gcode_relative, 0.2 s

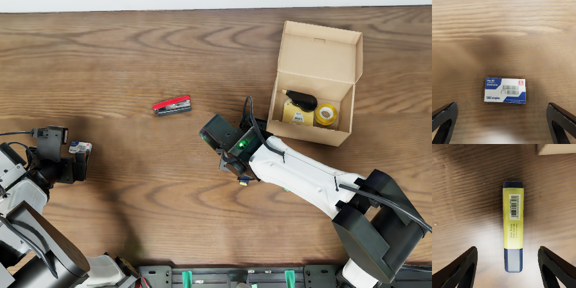R 273 -22 58, 25 -7 -96, -25 -97 0, 59. L 301 409 53, 67 -10 -73, -13 -99 1, 84. Camera 28 37 895, 33 1 -95, -1 -100 -1

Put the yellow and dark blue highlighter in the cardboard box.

T1 G91 G1 X0.0 Y0.0 Z0.0 A0.2 B-0.2 C0.2 S58.5
T2 G91 G1 X-0.1 Y-0.4 Z-0.2 A0.0 B0.0 C0.0 S83.8
